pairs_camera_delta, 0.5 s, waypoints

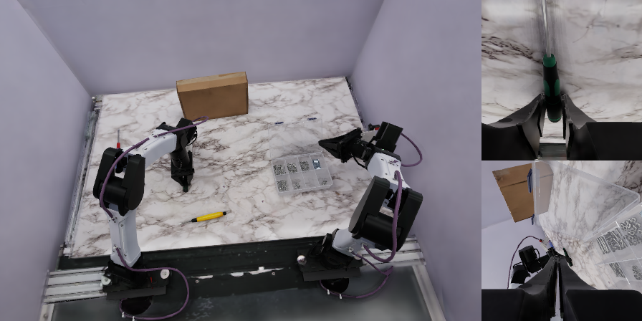R 282 -60 930, -53 -38 76, 27 77 58, 0. L -205 75 1030, 1 50 87, 99 -10 5, 17. Camera 949, -2 -48 -88

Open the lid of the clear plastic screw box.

R: position x=+0 y=-1 z=+0 rotation rx=+0.5 ry=+0.1 rz=-0.2 | L: position x=+0 y=-1 z=-1 rotation rx=+0.2 ry=+0.1 rz=+0.0 grip=-11
